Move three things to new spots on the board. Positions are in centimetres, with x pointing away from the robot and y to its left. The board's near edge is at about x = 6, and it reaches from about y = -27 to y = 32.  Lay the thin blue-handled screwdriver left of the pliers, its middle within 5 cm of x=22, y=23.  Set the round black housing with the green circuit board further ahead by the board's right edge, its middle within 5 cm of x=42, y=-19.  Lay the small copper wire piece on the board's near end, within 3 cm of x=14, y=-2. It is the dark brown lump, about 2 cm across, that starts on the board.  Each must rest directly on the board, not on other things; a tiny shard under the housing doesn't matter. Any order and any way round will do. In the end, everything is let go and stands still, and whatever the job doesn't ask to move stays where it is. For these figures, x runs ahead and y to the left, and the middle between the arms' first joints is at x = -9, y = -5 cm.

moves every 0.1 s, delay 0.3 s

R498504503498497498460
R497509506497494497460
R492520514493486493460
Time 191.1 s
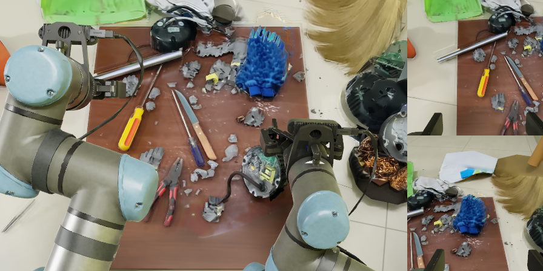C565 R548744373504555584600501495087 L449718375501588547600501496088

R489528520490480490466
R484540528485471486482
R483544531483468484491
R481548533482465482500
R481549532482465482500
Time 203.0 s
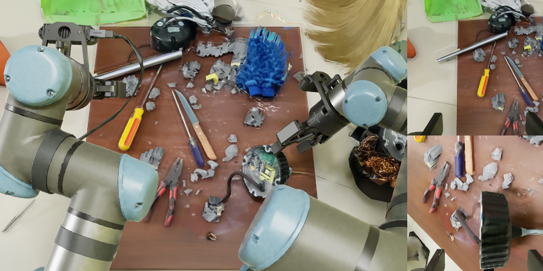C565 R546788374444580478574560529087 L449718375501588547600501496088

R492516497
R493514497
R496508499
R498504499
hold
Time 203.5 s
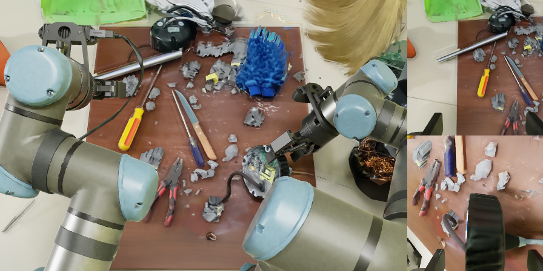C565 R544797373444580478574560529087 L449718375501588547600501496088

hold
hold
R500500500500500500460
R500501500500500500460
R500501500500500500460
R500500500500500500460
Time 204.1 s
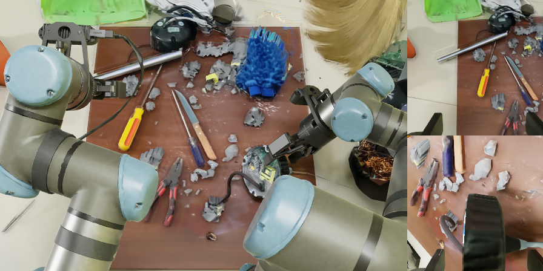C565 R543799372444580478574560529087 L449718375501588547600501496088

R500500500500500500460
R500500500500500500460
R499497500500500500460
R500498501500500500460
R499498500500500500460
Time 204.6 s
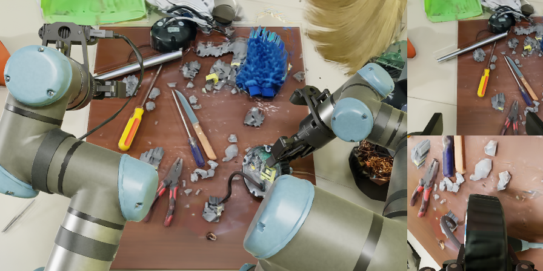C565 R543799372443580478574561528041 L449718375501588547600501496088

hold
R500494500
R500487500
R500474500
R501466501
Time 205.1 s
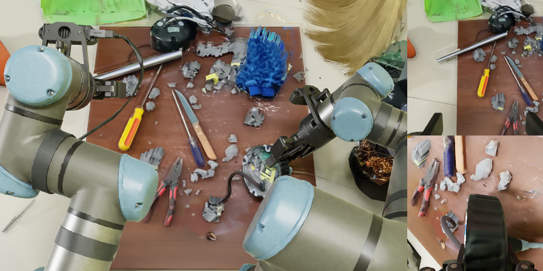C565 R543798372443580478574561528041 L449718375501588547600501496088

R501469501
R501478501
R501490501
R501495501
hold
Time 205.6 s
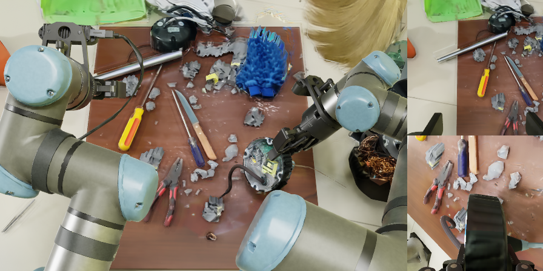C565 R542788372443580478574561528041 L449718375501588547600501496088

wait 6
R501500504
R503500508
R508500521
R512500530
R517500543
R519501548
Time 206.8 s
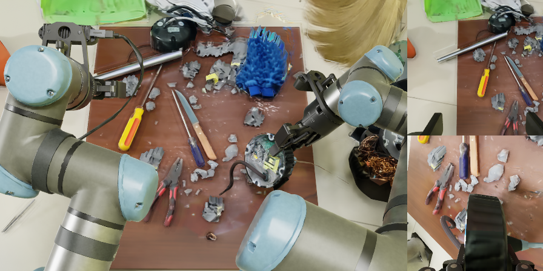C565 R543786373444580478574560529041 L449718375501588547600501496088

R520501552
R520502550
R516508541
R512515533
R505523518
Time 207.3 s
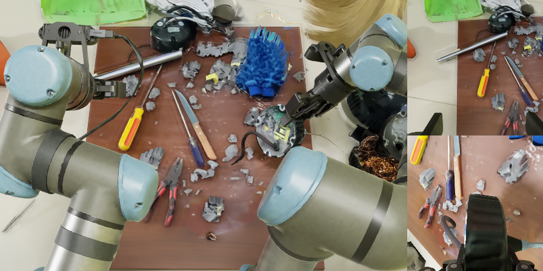C565 R552786394444580479575560529041 L449718375501588547600501496088

R503527510
R500524502
R499518501
R499512500
R499511499
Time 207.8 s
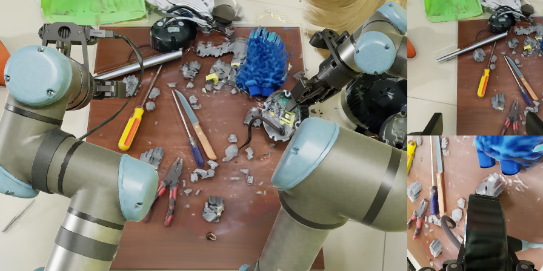C565 R556793405444580479575560529041 L449718375501588547600501496088

R499507499
R499504500
hold
hold
hold
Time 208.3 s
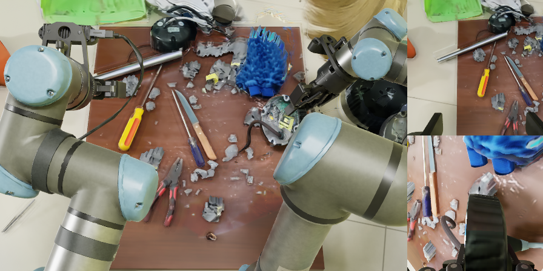C565 R556798405444580478574560529041 L449718375501588547600501496088

hold
R499501500500500500534
R499501500500500500534
R499501500500500500534
R500501499500500500527
R503495500500500500514
R506489501
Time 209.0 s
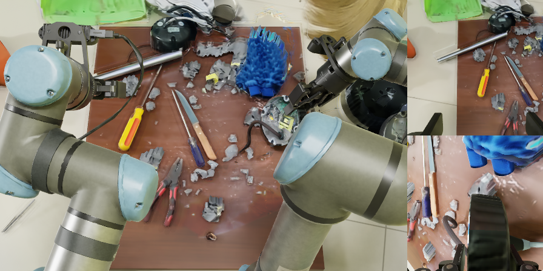C565 R556798406444580479574560529054 L449718375501588547600501496088

R510477503
R511472504
R505459503
R498452500
R481455496502500495460
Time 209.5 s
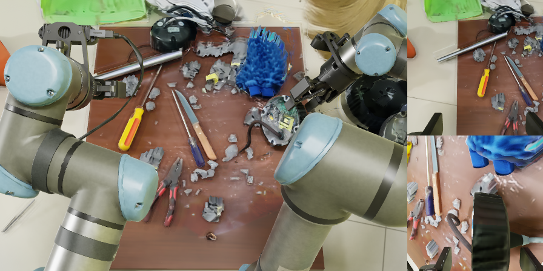C565 R557794406443580478574561528075 L449718375501588547600501496088

R468466493503500491460
R450488489505500485460
R442503487506501483475
R437523486506501482490
R440531487506501483500
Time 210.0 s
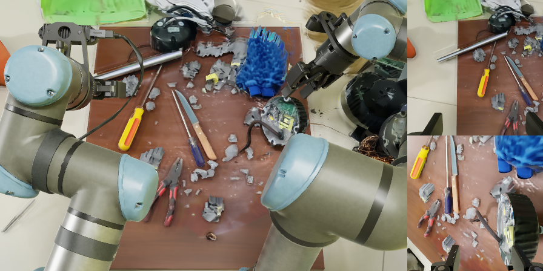C565 R551777405449584481578554530051 L449718375501588547600501496088

R442538487505500483500
R442537487506500483500
R442538487506501484500
R442539487506501484500
R448536488505501486500
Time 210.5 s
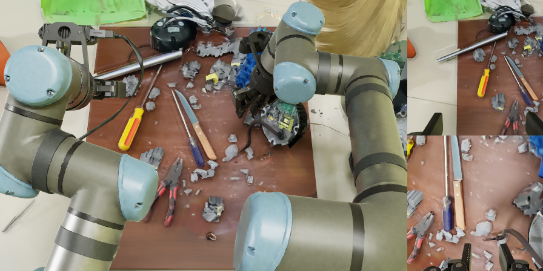C565 R523788399474596490590528533034 L449718375501588547600501496088

R453532490504500487500
R468522493503500491500
R478515495502500493500
R491505499501500497500
R496503500
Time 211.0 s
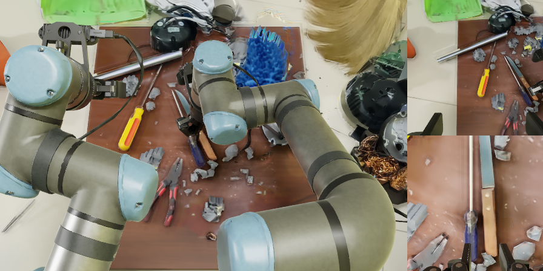C565 R501802393494600498594506534034 L449718375501588547600501496088

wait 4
R501505500
R501511500
R501519499
R500523499
R500521499
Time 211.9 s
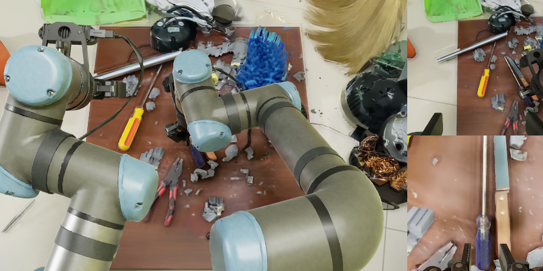C565 R496807392500600500594500534034 L449718375501588547600501496088

R500516499
R500511499
R500510499
R500506500
R500503500
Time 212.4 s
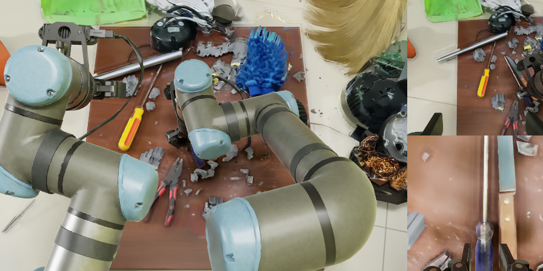C565 R496815392500600500594500534034 L449718375501588547600501496088

hold
hold
R500500500500501500466
R500500500500501500466
R500500500500501500466
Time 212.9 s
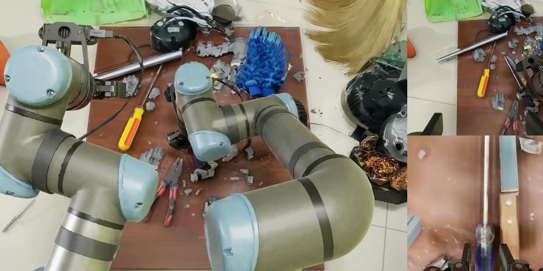C565 R496817392500600500594500534034 L449718375501588547600501496088

R500500500500500500481
R500500500500500500483
R500500500500500500483
R498500499500500500483
R497500499
R494500499
R492500499
R492500499
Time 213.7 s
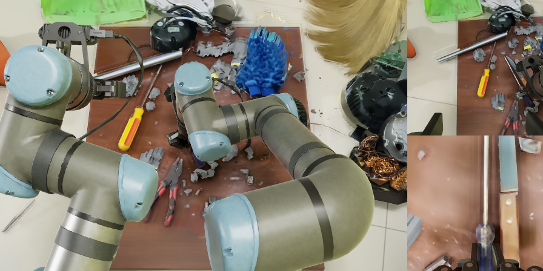C565 R496817392500600500594500533017 L449718375501588547600501496088

R494500498
R497500499
hold
R500501500500500500514
R500501499500500500512
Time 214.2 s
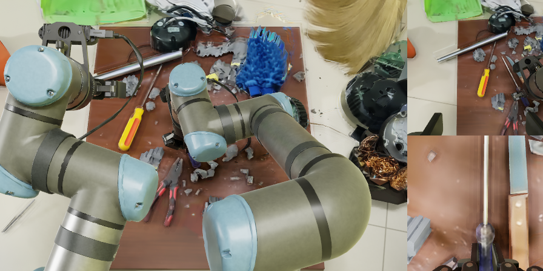C565 R493817391500600500594500533017 L449718375501588547600501496088

R500501500500500500512
R500501499500500500506
hold
hold
hold
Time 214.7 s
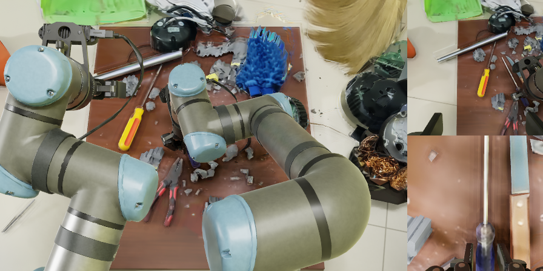C565 R493817391500600500594500533029 L449718375501588547600501496088

hold
R500502500
R500504501
R500505501
R500506501
R500504501500500500471
R500503500500500500471
R500501500500500500471
R500501500500500500478
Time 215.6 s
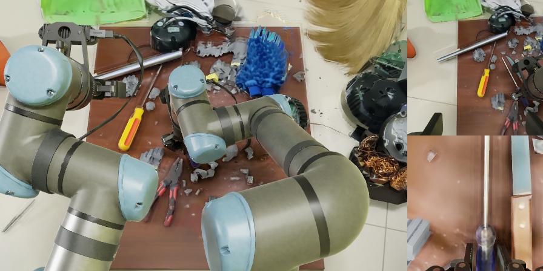C565 R493819392500600500594500533029 L449718375501588547600501496088

R500501500499500500478
R500501500499500500478
R500495499
R501490499
R501476500
R500467501
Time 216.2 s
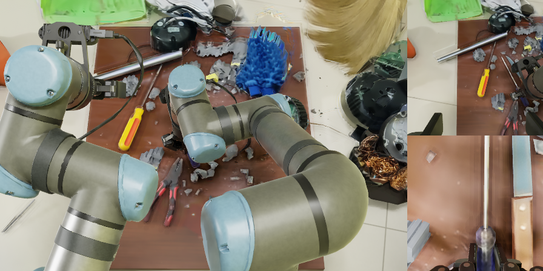C565 R493819392500600500594500533022 L449718375501588547600501496088

R500468501
R500477501
R500489501
R500495501
hold
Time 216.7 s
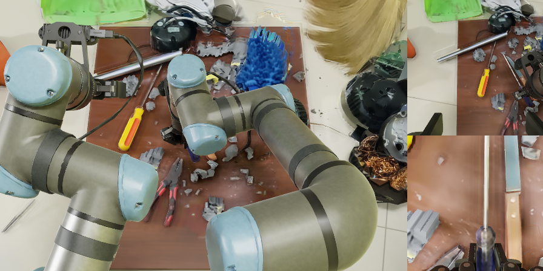C565 R493810391500600499594500533022 L449718375501588547600501496088

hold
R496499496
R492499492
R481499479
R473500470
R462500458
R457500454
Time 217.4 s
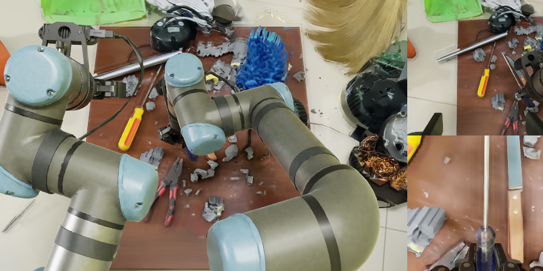C565 R491807389500600499594500533022 L449718375501588547600501496088

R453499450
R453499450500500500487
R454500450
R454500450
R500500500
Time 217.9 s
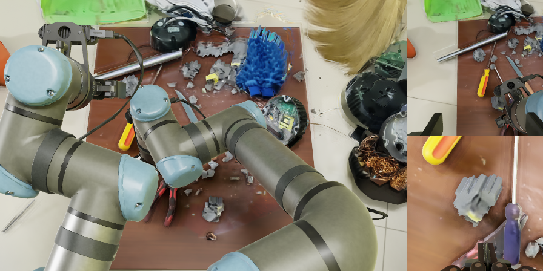C565 R476807372500600500594500533004 L449718375501588547600501496088

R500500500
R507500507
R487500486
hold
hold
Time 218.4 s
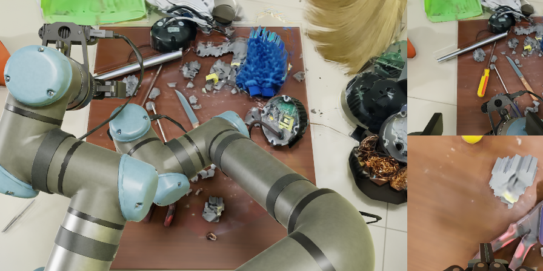C565 R465807360500600499594500533000 L449718375501588547600501496088

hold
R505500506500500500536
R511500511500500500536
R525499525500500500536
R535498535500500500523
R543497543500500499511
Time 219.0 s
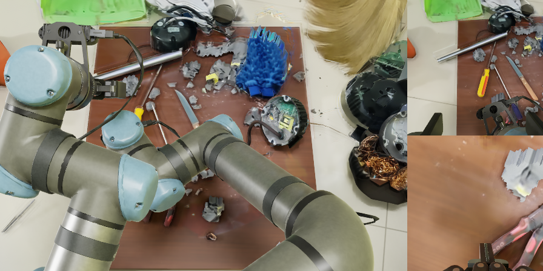C565 R464807359500600500594500533006 L449718375501588547600501496088

R543497544
R532498533
R522500522
R509500509
R505501504
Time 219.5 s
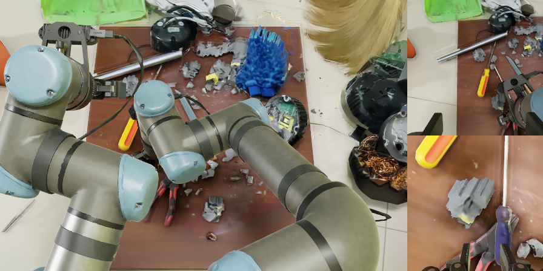C565 R480806376500600500594500533036 L449718375501588547600501496088

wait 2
R501506499
R501511498
R501520498
R501524498
R501522499
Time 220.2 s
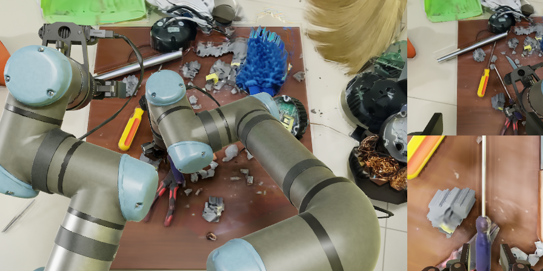C565 R483806380500600500594500533036 L449718375501588547600501496088

R501516499
R501511500
R501510499
R500506500
R500504499
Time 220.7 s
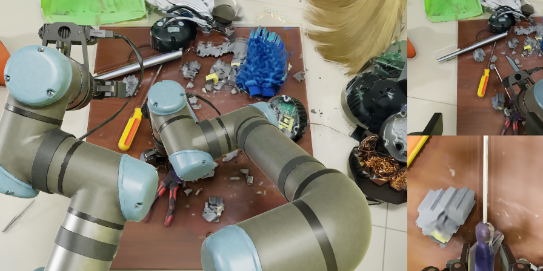C565 R483815379500600500594500533036 L449718375501588547600501496088

hold
hold
hold
R500501500500500500464
R500501500500500500464
R500500500500500500464
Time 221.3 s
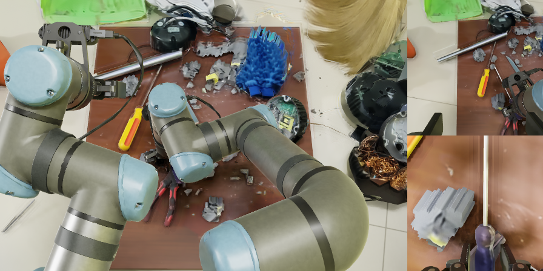C565 R484817379500600500594500533036 L449718375501588547600501496088

R500500500500500500478
R500500500500500500478
R500500500500500500478
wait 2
R500494500
R500489500
R500475500
R500466501
